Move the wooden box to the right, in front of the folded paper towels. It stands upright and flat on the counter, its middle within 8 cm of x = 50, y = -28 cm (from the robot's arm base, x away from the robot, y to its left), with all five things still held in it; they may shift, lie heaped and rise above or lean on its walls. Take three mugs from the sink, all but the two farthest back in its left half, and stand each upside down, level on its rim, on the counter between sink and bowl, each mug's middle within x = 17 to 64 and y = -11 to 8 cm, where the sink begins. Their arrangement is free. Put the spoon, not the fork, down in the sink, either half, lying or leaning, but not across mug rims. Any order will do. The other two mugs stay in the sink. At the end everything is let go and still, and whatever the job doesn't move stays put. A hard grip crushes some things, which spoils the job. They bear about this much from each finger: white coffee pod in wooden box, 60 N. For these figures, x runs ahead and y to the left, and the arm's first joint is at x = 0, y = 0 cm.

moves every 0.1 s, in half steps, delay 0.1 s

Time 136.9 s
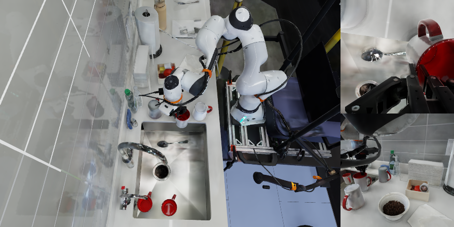C563 R505790392508600501599492512008e580699477

R478488549501474503492e520504510
R481498540501474503492e514504508
R482504538503474503492
R483504536503476503492
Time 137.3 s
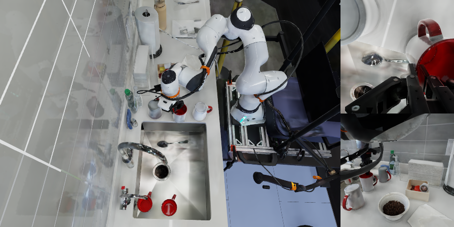C563 R502791399508600501596492526008e583700478

R485502533501480503492
R489502526501488503492
R494508521502494501492
R495512517
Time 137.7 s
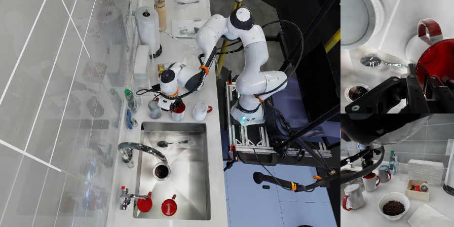C563 R501792401507600502594493534008e583701479

R498518516
R498524516
R498526516
R498526516
R498526516
R498526516
R498526516
R498526516
R498526516
R498526516
R498526516
R498526516502498501530
R498526516502498501530
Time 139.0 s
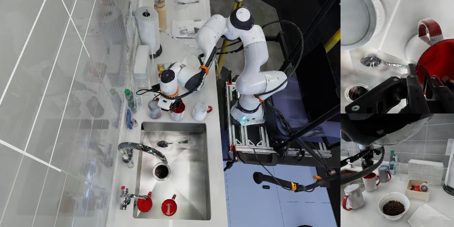C563 R501792401507600502594493534009e583701479

R498526516502498501529
R497512507499498502520
R494496500498498504512
R494490500
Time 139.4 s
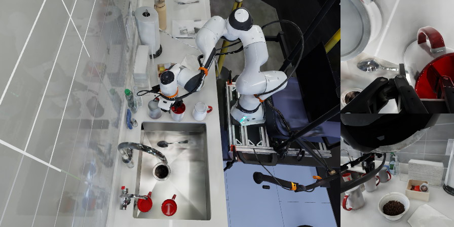C563 R501796403508600503593492535036e583703479

R496490500
R498490504
R498490504
R500492504
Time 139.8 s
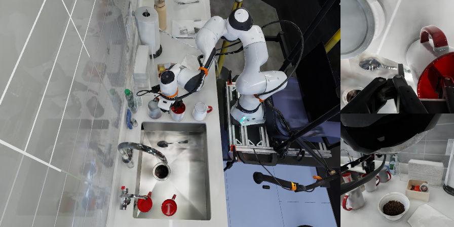C563 R500796403506600502593493535038e583703480

R502496505
R505498504
R505500504
R505454498
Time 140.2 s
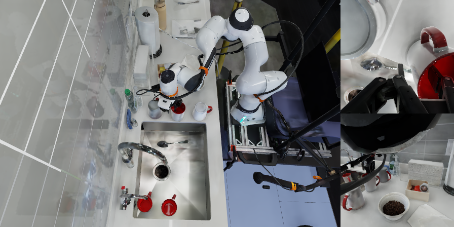C563 R500795403506600502593494535038e583703480

R505408493
R527416472517502501500
R548444457533504503500e479410446
R551482460533506503500e473416446
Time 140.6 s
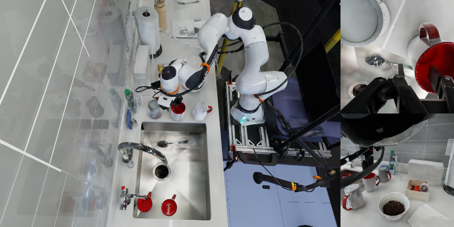C563 R500785401503600504593496536038e584700479

R557510461543508505540
R554524468549510507540
R539524484556512512540
R521522496560512516539
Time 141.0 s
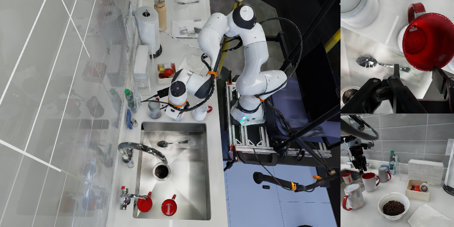C563 R508786393501598520594492534053e578690471

R506520507563512519530
R497516512563512519522
R491514516563512521513
R485510515562512523505
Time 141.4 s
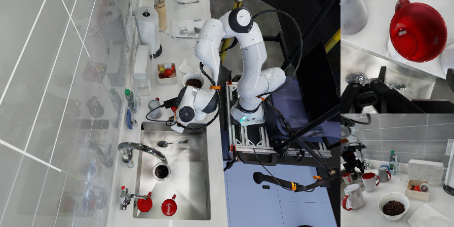C563 R513790392497589546595488529085e568681456

R481510514561510525500
R482508512561510525500e432478345
R483510510559508524500e430498348
R484510508559508524500
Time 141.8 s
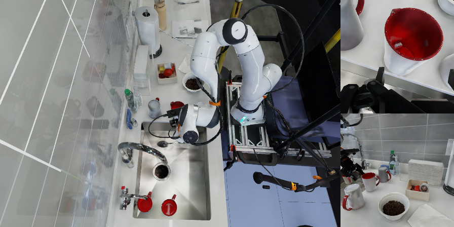C563 R514794393492571570597488523088e557678436

R484510507557508523500
R488512504557508523500
R491518501556508523500
R495528496554508520500
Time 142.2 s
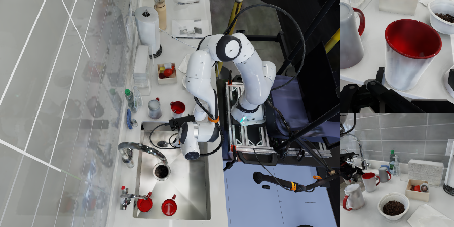C563 R513794395488547587598492518088e548681417

R497540492555508518500
R499548491551508517500
R499546491541508515500
R499542491534508512500
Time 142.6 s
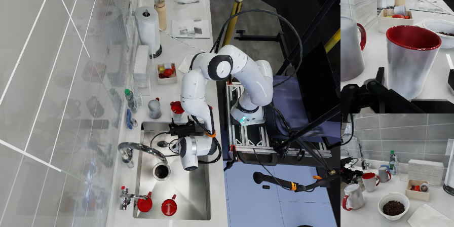C563 R512797395487523596599495514088e541692403

R499534491529506510500
R497530492524506510500
R497528490524504510500
R500526489524502510500e490566444
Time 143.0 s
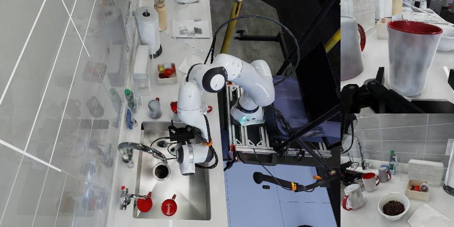C563 R511801394489511599599497511088e537702395

R502526490524502510500e492564445
R506522492520500508500
R507516492515500506500
R509512495511500505500
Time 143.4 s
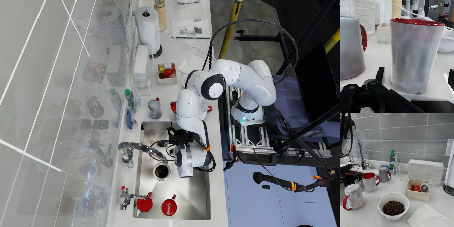C563 R510804393490504599599498510088e536707390

R509508499508500506500
R509506499508500506500
R511506500509500504500
R509508499507500503500
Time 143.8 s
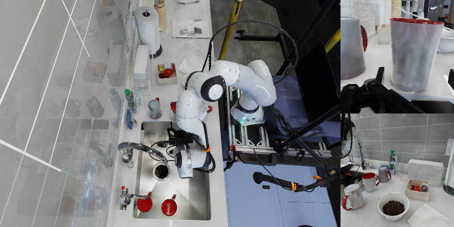C563 R510804393490503599599499510088e536709389

R507508499506500502500
R505504498
hold
hold
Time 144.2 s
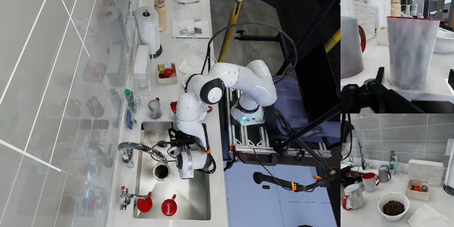C563 R511805392490499599599500510088e536711388

R497496501
hold
hold
hold
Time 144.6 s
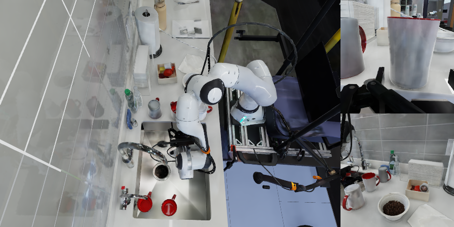C563 R511805392490499600600500510088e536711388

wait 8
R501498524
R500498548
R497498566
R492502577
R486504576
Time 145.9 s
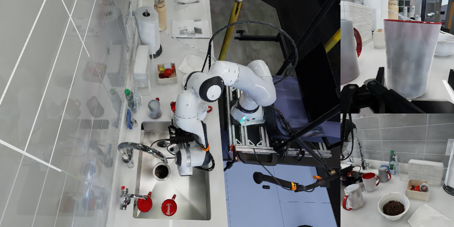C563 R512804398492498600600499508088e535710391

R486506572497494501500
R485506557497492501500
R487506547497492501500
R489506528497492501500
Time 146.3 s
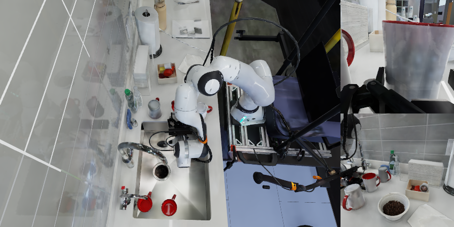C563 R511804409493498600600499507088e535707398

R488506513496492500500e507482499
R488506502495492502460e505484493
R487506499497492501460
R488504497497492501460
